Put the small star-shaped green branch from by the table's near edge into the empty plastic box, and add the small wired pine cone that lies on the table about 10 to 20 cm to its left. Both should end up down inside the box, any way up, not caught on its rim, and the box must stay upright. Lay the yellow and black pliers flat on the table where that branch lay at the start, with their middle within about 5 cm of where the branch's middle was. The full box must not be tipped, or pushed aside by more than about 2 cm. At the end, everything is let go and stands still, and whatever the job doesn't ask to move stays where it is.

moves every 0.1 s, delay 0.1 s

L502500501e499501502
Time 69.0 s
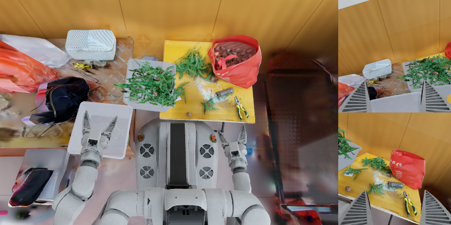C569 R580790344502535594594467511119e540753187 L428739342498537593596525491118e406746200

L507500505501502500500e496503506
L515500510501505500500e493507513
L521499515502507500500e490509520
L525498519503509500500e488512526
L533498521503511501500e486513531
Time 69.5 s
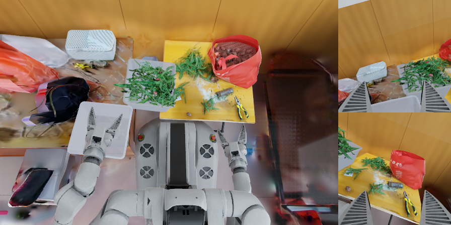C569 R580790344502535594594467511119e540753187 L435739347506536593596525484118e402749207

L538498523503512502500e484511537
L542497523504513503500e484509541
L545496522504513504500e485508544
L548497520504514506500e485504548
L545497520504513507500e486500548
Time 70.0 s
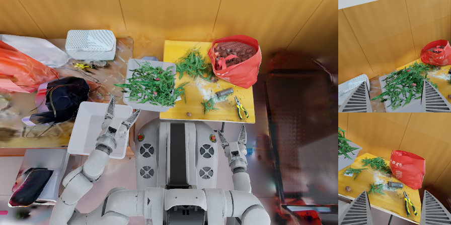C569 R580790344502535594594467511119e540753187 L457741357526533591589529464118e395753226

L546499517503513508500e488497548
L543500515504512509500e490494546
L538501513504511509500e492492541
L536504509503511509500e494490538
L530504508503509510500e495488536
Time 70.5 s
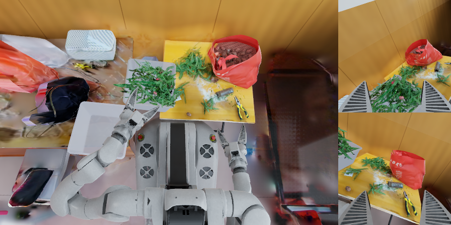C569 R580790344502535594594467511119e540753187 L479744364541534585574542447118e390752248

L524505507502507509500e496487532
L517503507502505508500e497488526
L512503507502504507500e498490519
L507501506502503505500e499493513
L504501503501502503500e500496506
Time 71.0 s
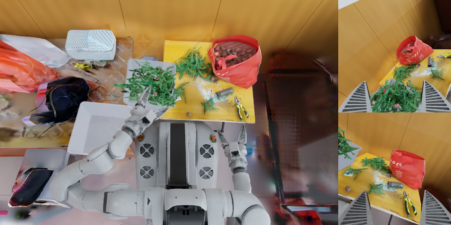C569 R580790344502535594594467511119e540753187 L490748367546538580561552441118e389746261

Le500498503
hold
hold
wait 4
L500501501e501501501
L503500503499500498500e502503504
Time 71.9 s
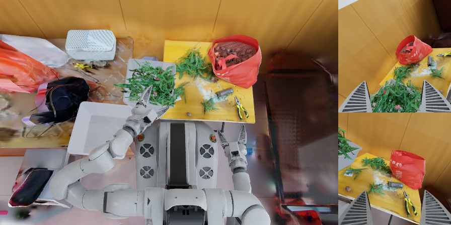C569 R580790344502535594594467511119e540753187 L491748367546538580560554440118e389746263

L507499507497501494500e503506507
L511498511495502491500e505508511
L517496515494503489500e507510516
L521495519494503488500e509511521
L525494522493504486500e511512524
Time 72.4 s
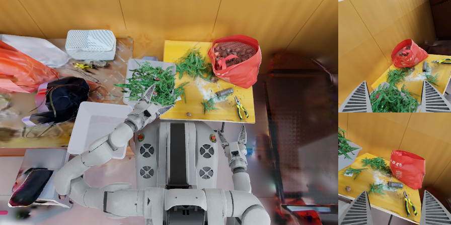C569 R580790344502535594594467511119e540753187 L497750372553540575563541434118e391749269

L530495523492505485500e513513527
L536497524491506485500e516512531
L542499524490507485500e519510535
L548501524490508486500e521508538
L554505521490509488500e524505541
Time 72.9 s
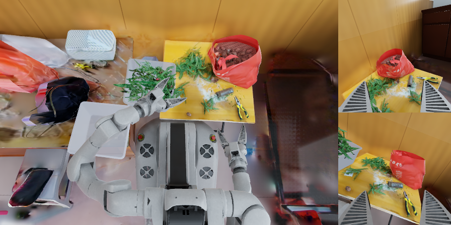C569 R580790344502535594594467511119e540753187 L515753382570538561561512422118e399754284

L559509517490510490500e527502542
L564513514490511492500e530498544
L566518509490511494500e533494544
L567523504491511497500e535489543
L565529499492512501500e537485541
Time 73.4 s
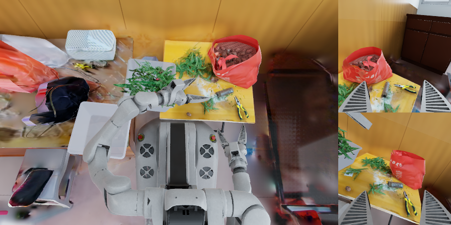C569 R580790344502535594594467511119e540753187 L546765386584539537545487412118e413754304

L561534496494512504500e538481539
L555538494496511506500e538478535
L545542493497510508500e537476531
L535545495499509510500e537475527
L525547498501508512500e536474523
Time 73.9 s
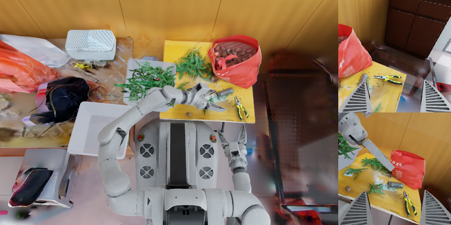C569 R580790344502535594594467511119e540753187 L573791380583553515529481406118e432745322

L514546501502507513500e534474519
L504542506504507513500e531474516
L497538511505506512500e529475512
L491533515505505512500e526477510
L487526517505504511500e523480507
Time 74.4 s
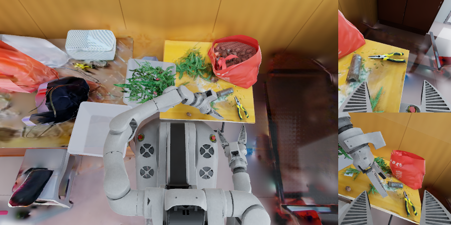C569 R580790344502535594594467511119e540753187 L575817380569572507520490403118e448734330

L487520517505503509500e519483505
L488514516505502508500e514486503
L490508513504502506500e511490502
L495504508502501503500e506494501
L499500504e502497500
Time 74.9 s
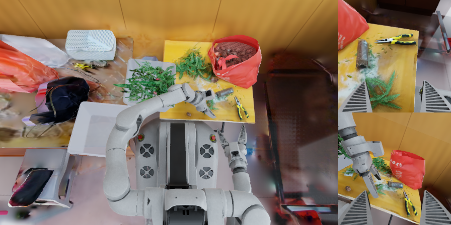C569 R580790344502535594594467511119e540753187 L568827387558581509517499401118e456727332

L502499501
L503499500
L503499500
L502499500
L502499500
L502499499
hold
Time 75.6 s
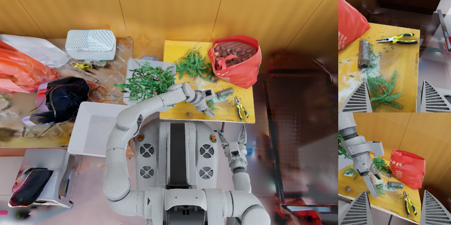C569 R580790344502535594594467511119e540753187 L568827387558581510517500401118e457726332

hold
hold
L501501500500500500495
L502502500500500500495
L502503500500500500490
L502503500500500500490
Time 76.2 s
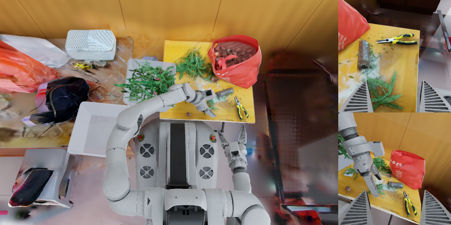C569 R580790344502535594594467511119e540753187 L569827387558581510517500401112e457726332

L501504500500500500490
L501504500500500500490
L501505501500500500490
L501505501500500500490
L501505500500500501490
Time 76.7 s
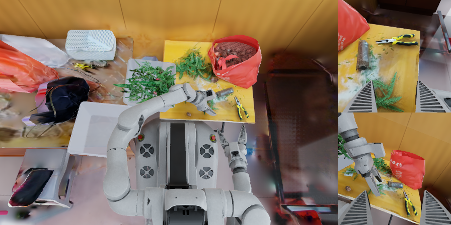C569 R580790344502535594594467511119e540753187 L570828388559580510517499401091e458727332

L501504500501500501490
L501504500501500500490
L500505500500500500490
L500505501500500501490
L501505501500501501490
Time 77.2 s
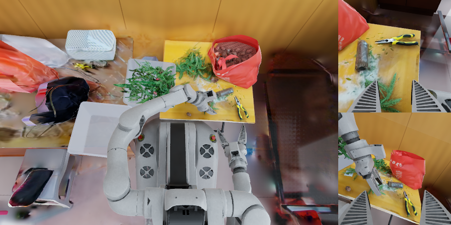C569 R580790344502535594594467511119e540753187 L571830387559580510517500402071e459728332

L501504500500501500490
L501503501501500500490
L501504501501500501490
L501504501500500501490
L500505501500500500490
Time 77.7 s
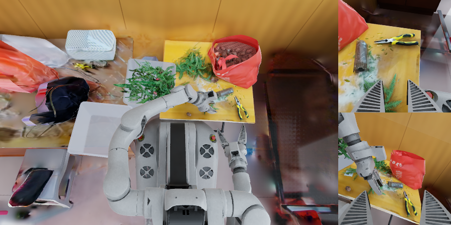C569 R580790344502535594594467511119e540753187 L572831387558581510517500401050e461728332

L500505500500500500490
L500505500500500501490
L501504501500500501490
L502505501500500500493
L502506501
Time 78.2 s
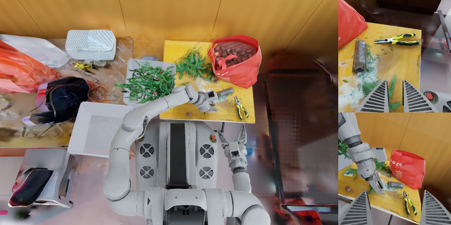C569 R580790344502535594594467511119e540753187 L573832388559580510517500401031e463729331

L504511500
L507513501
L506511500
L506510499
L507513500
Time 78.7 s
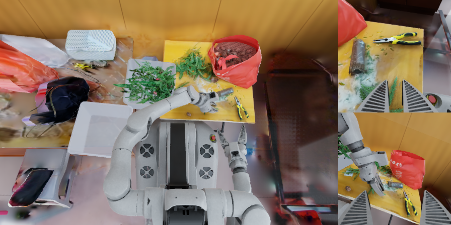C569 R580790344502535594594467511119e540753187 L576836388559580510517500402030e468730330

L505510500
L502505499500501501495
L499502499501501501495
L499501500501500501490
L498501501500500500490
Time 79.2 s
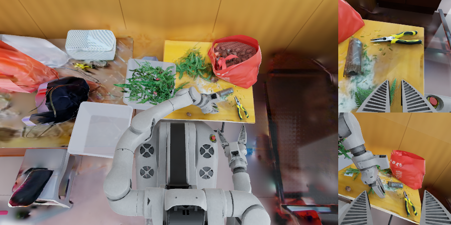C569 R580790344502535594594467511119e540753187 L578839388559580510517500401023e471731329

L498502501500500500490
L499501501500500500492
L500500500500500500493
L500500500500500500495
L500500500500500500495
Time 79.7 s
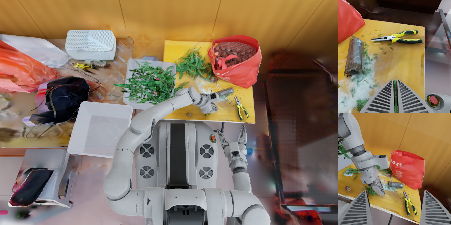C569 R580790344502535594594467511119e540753187 L577839388558581510517500401004e471732329

hold
hold
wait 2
L500482500500500500505
L500464500
L496449499500501501500
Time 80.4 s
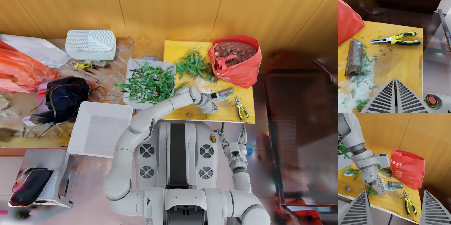C569 R580790344502535594594467511119e540753187 L578835388558581509516500401001e469729330

L492445495501502502500
L485446486502506506500
L477452477502510509500
L474454473501513510500
L473455472502513510500
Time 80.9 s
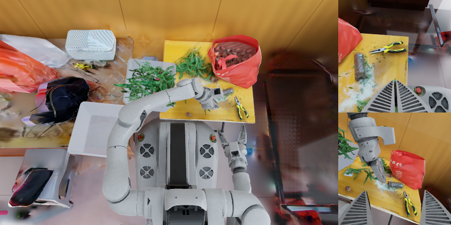C569 R580790344502535594594467511119e540753187 L571811379552585504505502400001e460713333

L474454474503512510500
L473455473503512511500
L473454474503512511500
L473454474503513510500
L474454474503513510500
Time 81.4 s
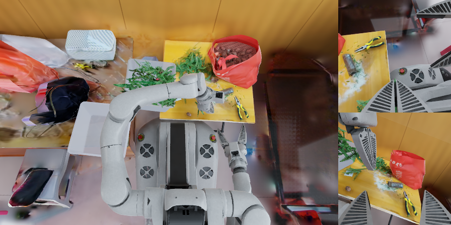C569 R580790344502535594594467511119e540753187 L559790363536593496481503402001e457691330

L474454474503513510500
L475454474503513510500
L476454474503513510500
L477456474503512509500
L478459475503512509500e505453466
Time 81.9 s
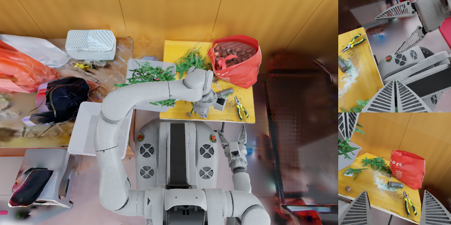C569 R580790344502535594594467511119e540753187 L545768348518598493459501409001e457670321

L487476487502507505500e505468475
L498487497502502501500
L499498499
hold
hold
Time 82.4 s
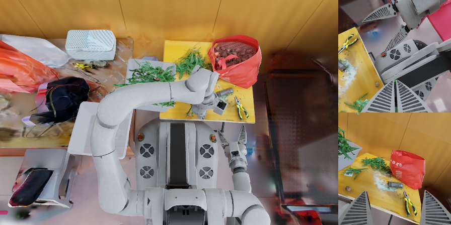C569 R580790344502535594594467511119e540753187 L541760344511599494452500412001e458660313

hold
hold
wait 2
L493500507501498501500e497499499
L472500525503493502500e488496497
L441499547506486504500e474493493
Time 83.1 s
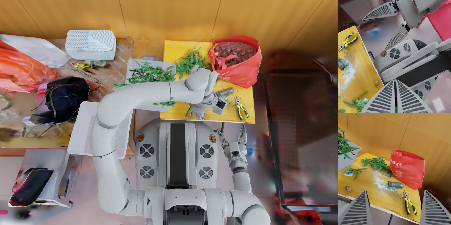C569 R580790344502535594594467511119e540753187 L538760345510599495454500411001e456659312

L411495562509478506500e461490487
L386492565510473507500e451490482
L366491556509469506500e443492475
L357494537507468504500e437496469
L356501516505467502500e434503464
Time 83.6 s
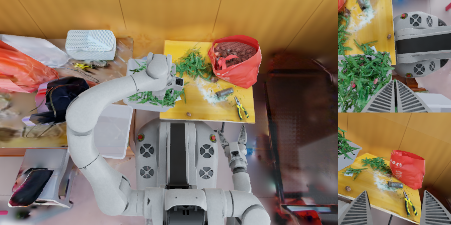C569 R580790344502535594594467511119e540753187 L485761373497600508496508400001e436657305

L369511493502469500500e436511462
L388522475500472497500e439518461
L413531464498476495500e446524462
L440534461497480494500e455527467
L461533463497485494500e465527472
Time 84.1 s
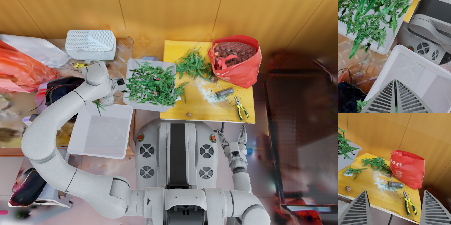C569 R580790344502535594594467511119e540753187 L427774364495600504544506410001e407663288

L478527471498490495500e475523479
L491516484499494497500e485515487
L497505495e494507495
hold
hold
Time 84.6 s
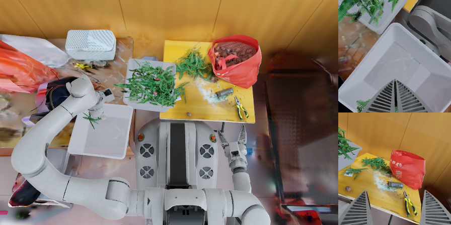C569 R580790344502535594594467511119e540753187 L418783353500600500556500417001e397672281

hold
hold
hold
hold
L500514500500501498500e497506502
L503549497498503494500e493520507
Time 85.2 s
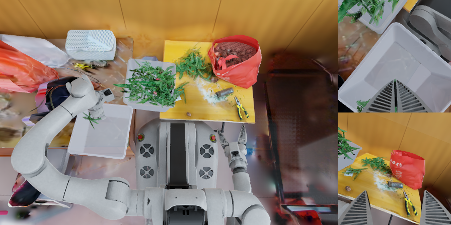C569 R580790344502535594594467511119e540753187 L418784354500600500556500417001e397673281

L510588489497503489500e488536513
L516607479497501485500e486545512
L519599475498498485500e488543507
L515566481499496490500e492530503
L508530489499498495500e496514501
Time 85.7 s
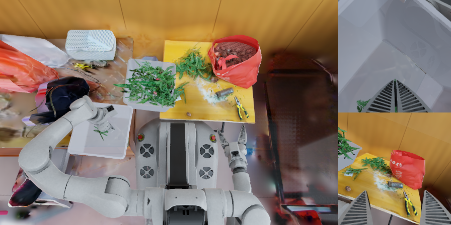C569 R580790344502535594594467511119e540753187 L423824348518598498554489416001e392688285

L503509495
L501502499
hold
hold
hold
hold
